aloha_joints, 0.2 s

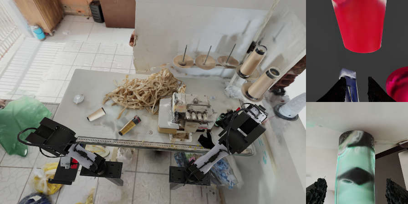R joints -47 113 79 -59 -35 87, 310 -415 56, 39 42 -82, -71 70 2, 64. L joints 70 100 33 -25 10 -111, 99 413 -69, 15 -10 -98, 1 100 -10, 26. Camera -138 -25 926, 53 1 -85, 7 -100 3
[1.220, 1.738, 0.572, -0.441, 0.169, -1.929, 0.28, -0.812, 1.971, 1.374, -1.029, -0.611, 1.514, 0.68]

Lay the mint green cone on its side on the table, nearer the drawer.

[1.217, 1.760, 0.546, -0.408, 0.165, -1.941, 0.29, -0.813, 1.960, 1.377, -1.031, -0.610, 1.515, 0.68]
